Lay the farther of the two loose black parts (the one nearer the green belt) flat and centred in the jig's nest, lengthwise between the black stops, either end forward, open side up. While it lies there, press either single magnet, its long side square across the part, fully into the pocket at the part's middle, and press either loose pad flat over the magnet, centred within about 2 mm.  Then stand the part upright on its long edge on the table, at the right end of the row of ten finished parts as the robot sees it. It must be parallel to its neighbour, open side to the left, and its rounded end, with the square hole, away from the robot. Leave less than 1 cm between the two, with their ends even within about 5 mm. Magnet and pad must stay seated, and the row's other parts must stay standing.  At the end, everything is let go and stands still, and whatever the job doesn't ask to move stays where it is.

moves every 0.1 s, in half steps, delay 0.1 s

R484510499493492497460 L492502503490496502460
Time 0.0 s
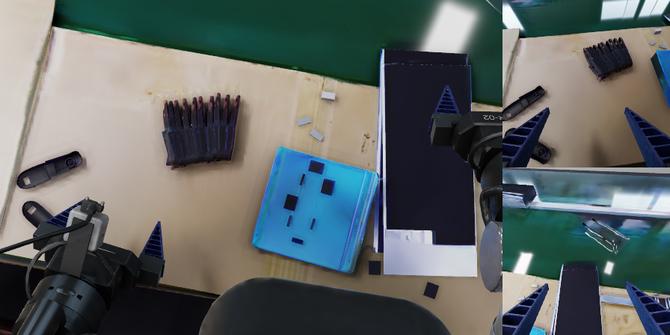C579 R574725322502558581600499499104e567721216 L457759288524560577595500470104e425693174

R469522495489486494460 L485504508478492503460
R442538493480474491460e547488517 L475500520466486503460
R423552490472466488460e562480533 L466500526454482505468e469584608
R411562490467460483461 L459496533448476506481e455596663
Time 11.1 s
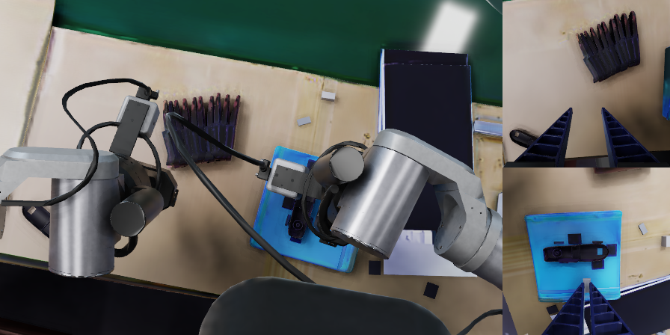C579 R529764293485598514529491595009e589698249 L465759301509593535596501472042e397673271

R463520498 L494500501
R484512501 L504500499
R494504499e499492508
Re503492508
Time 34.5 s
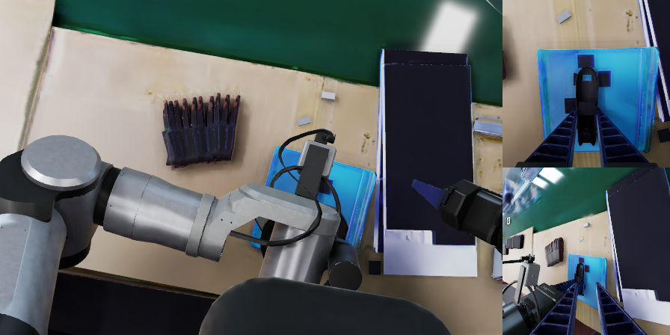C579 R555742294450568553576564489026e623669206 L520774291511593536596500472027e450698281

L500500500500500500489
L500500500500500500489
L500484500
L500466500
L496454511495498479490
L491452518487496459490
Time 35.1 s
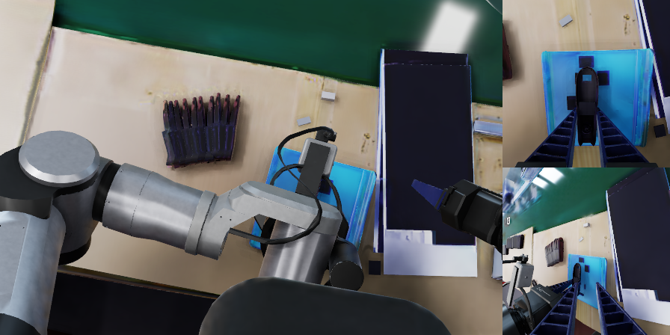C579 R555742294450568553576564489026e623669206 L520770291513593535596497472027e447696281

R482498503 L481458523482494450490
R463498508 L485458523481494442490
R427494510 L478460526481492442490
R407494513 L477462524481492442490
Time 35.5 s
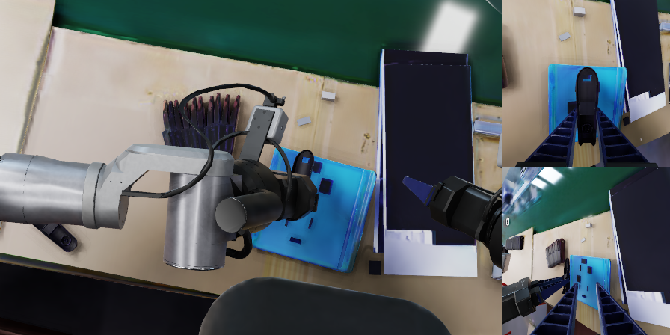C579 R550742296451569554576564488026e621674209 L517761296547585525588457478027e420691278

R387490516 L478468526484492452490e413480447
R379490517 L478474526487492459490e441480461
R392504523e430592558 L487480518491494469490
R409520529e429578550 L484492515493496483490
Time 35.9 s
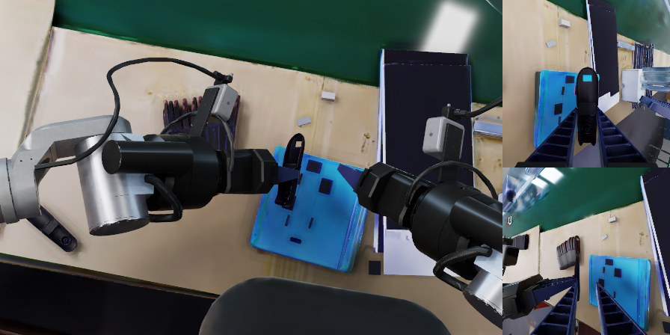C579 R528741300450568554576564489026e612691218 L514753300573565518568428488027e403686270

R446528527 L493498505497498492490
R469526519 L495502507
R489516510
R494504501
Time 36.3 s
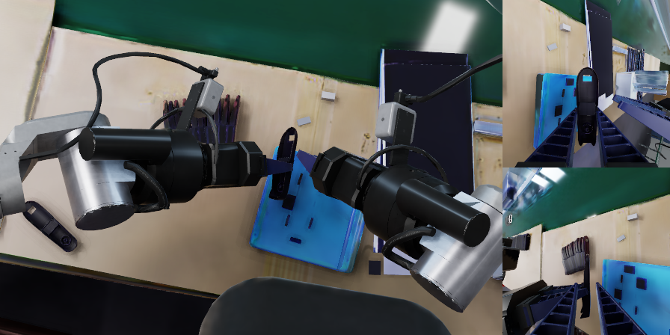C579 R518746305450568553576564489026e602701225 L512753302576562518564424490027e401684269

hold
hold
R495510507500504502500
R492518513500506502500
R490524512
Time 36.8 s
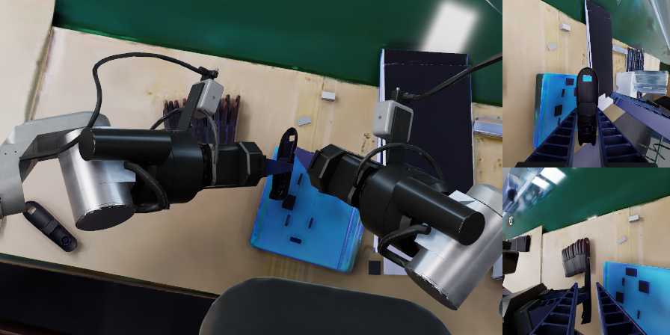C579 R518746306450567554575565489026e601702225 L513753302576562518564424490027e401684269

R488522514498502502500
R490516512
R491510509
R493506505
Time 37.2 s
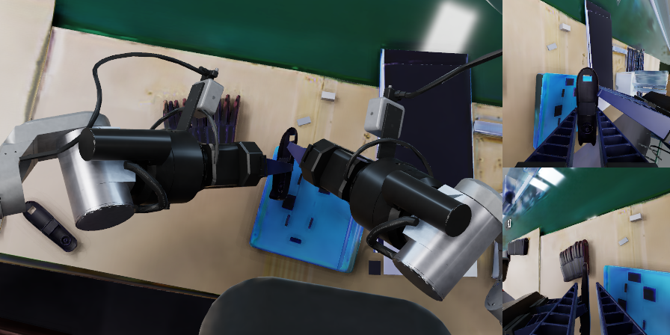C579 R516751309450567555574566487026e598705226 L513753302576562518564424490027e401684269

R494504503
R498502500
hold
R498500500500500500479
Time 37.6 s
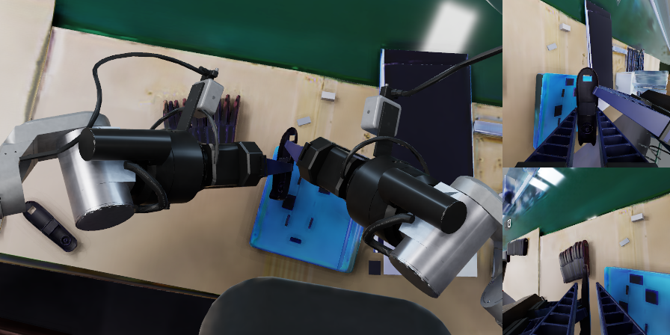C579 R515751309450567555574566487026e597705227 L513753302576562518564424490027e401684269

R498500500500500500479
R498500500500500500490
hold
hold
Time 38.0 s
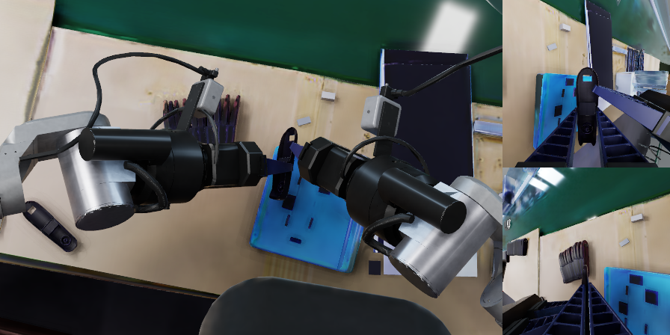C579 R515752309451567555574565487007e597705227 L513753302576562518564424490027e401684269

hold
L502500500500500500514
L502500500500500500513
L500500498500500500508
hold
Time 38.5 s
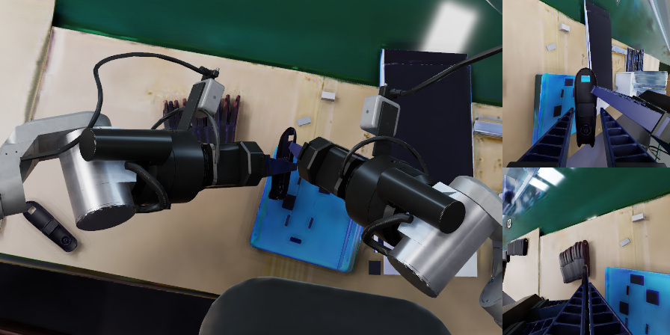C579 R515752309450567555574565487007e597705227 L513753302577562518564424490038e401684269

hold
hold
L486490498
L473478494
L450466492500500502500
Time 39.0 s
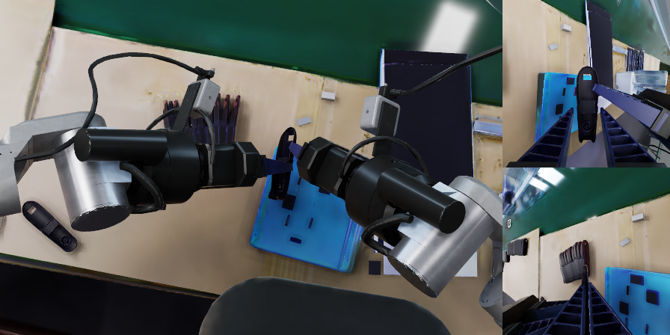C579 R515752309450567555574565487007e597705227 L510751301576562519564424491038e399681269

L431458489501500506500
R490508514498500490500 L408464496503500520522
R480516527497500480500 L395470501505502530522
R461526549495498466500 L389474505505502534512
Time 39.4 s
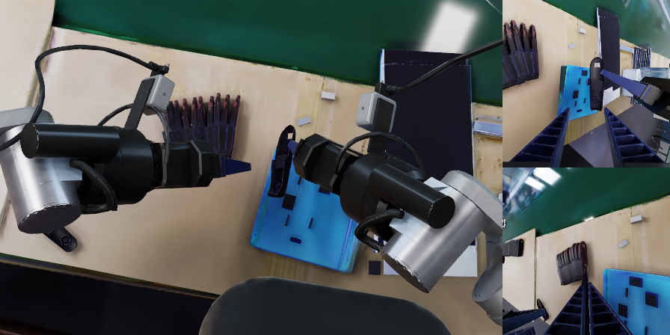C579 R514753311454570554578561486007e593706232 L493745300569569519572431490053e390666265

R453536562492498453500 L389476505506500536500
R447538563492496451500 L404478505507500531500
R455548560492496451500 L418480505506502525500
R474546539494498462500 L439486502503502518500
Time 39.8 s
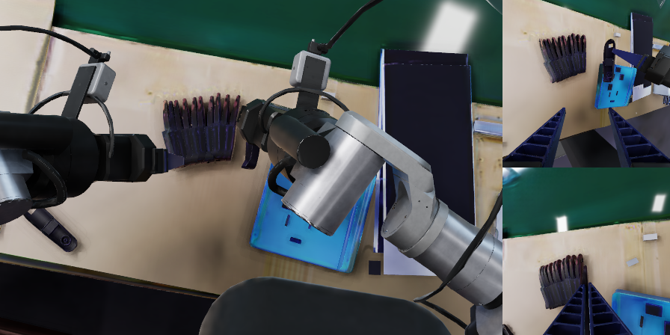C579 R504760323478584549593533485007e573704252 L471740302551583522586451487060e385650259

R489538520496500474500 L460490502502500512500
R503524508498502486500 L482494501
R502506502 L496496501
R504502501
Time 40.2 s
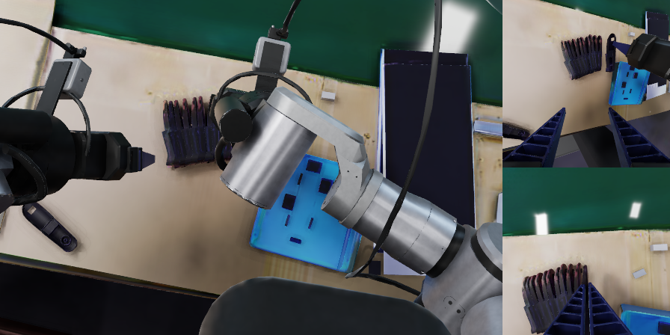C579 R500766327491588547597518485007e560701259 L464739302544587523590458487060e385644256

hold
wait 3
R498512500
R494526501500498500500
R494532499
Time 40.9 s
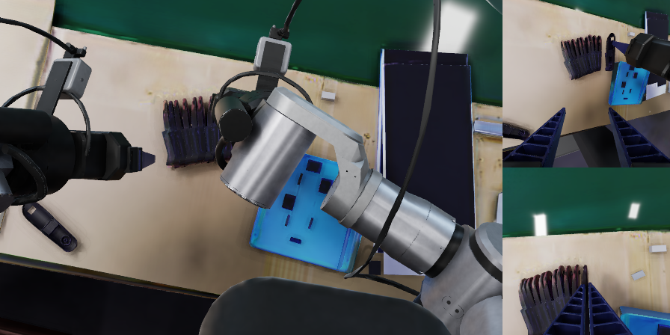C579 R501768328492588548597518484007e559701259 L464738302544587523590458486060e385644256

R498534498e501496504
R500526498e504490510
R504516501
R502512500
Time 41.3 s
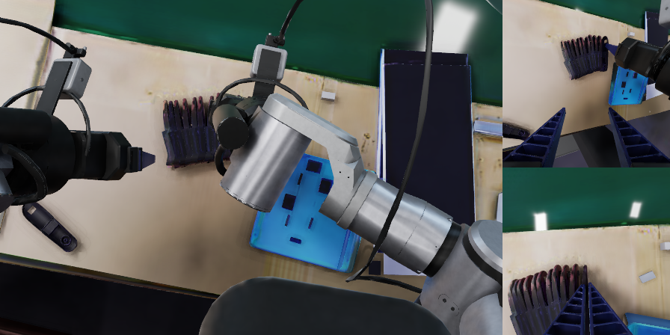C579 R500774327491588547597518485007e559700260 L464738302544587523590458486060e385644256

R500510500
R498506498
Re503492508
R498500498500498500506e503492508
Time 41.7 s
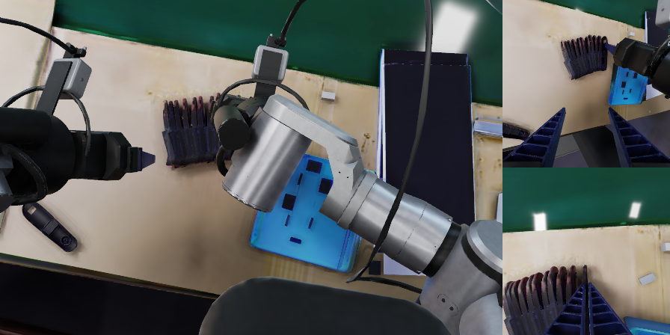C579 R500775328491588547597518485007e559700260 L464738302544587523590458486060e385644256

R498500498500498500506
hold
hold
hold
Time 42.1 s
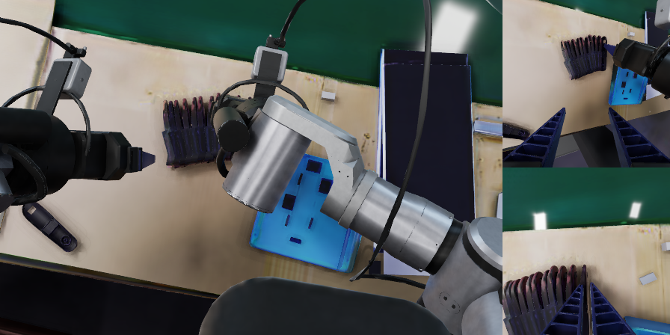C579 R500775327491588547597518485012e559700260 L464738302544587523590458486060e385644256

hold
R500496500
R500492500
R502486502
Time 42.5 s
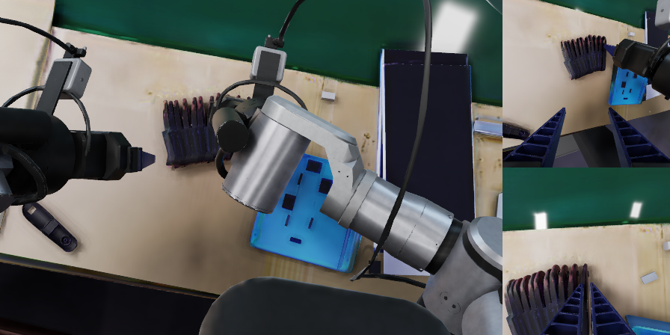C579 R500775327491588547597518486012e559699261 L464738302544587523590458486060e385644256

R502480502
R504464499e517478518
R506450497e522472521
R508438487
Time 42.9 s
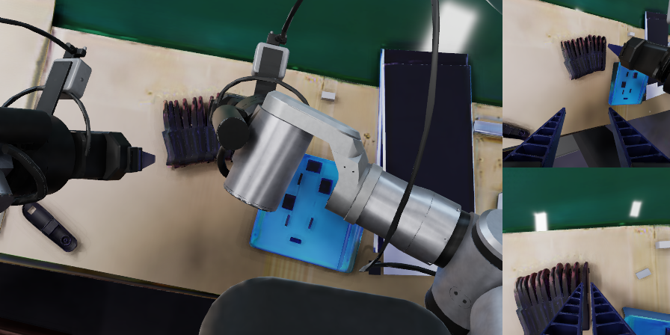C579 R500770327491588547597518485012e561698262 L464738302544587523590458486060e385644256

R510434472
R508448474502498500540
R505464483502498500540
R503482491500500500533
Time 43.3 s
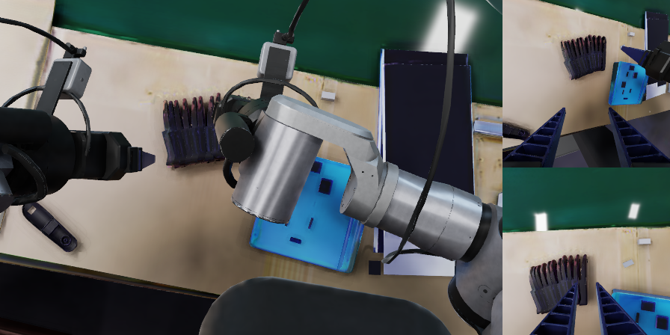C579 R502759322491588547597517486026e566694264 L464738302544587523590458486060e385644256

R502494500500500500514
R502500500500500500505
hold
hold
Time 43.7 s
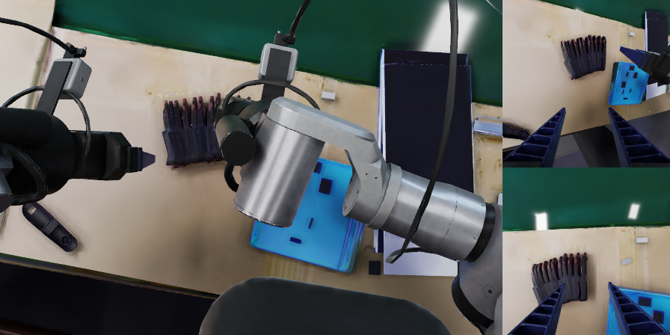C579 R502756321491588547597517486059e567694264 L464738302544587523590458486060e385644256

hold
hold
hold
hold
